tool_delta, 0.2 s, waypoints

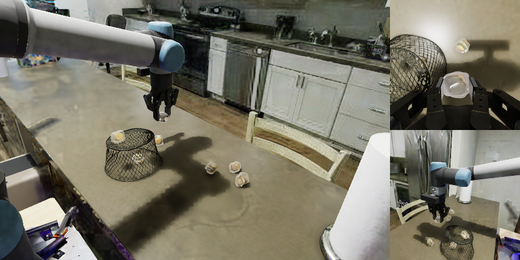R -100 407 844, 0 100 -1, 73 1 68, 38. Camera 562, 2 48 88, 100 -4 0

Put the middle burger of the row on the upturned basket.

R486450452500500493500
